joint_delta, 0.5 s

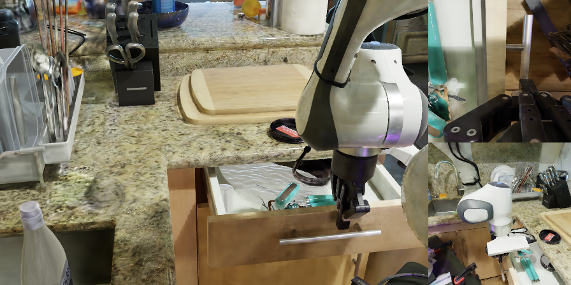R joints -29 8 -6 -162 7 170 -97, 291 -214 -52, 0 0 -100, -81 58 0, 0. Camera -43 433 502, 64 -60 -49, -68 -73 0

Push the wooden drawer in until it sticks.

R500505499513499490501499
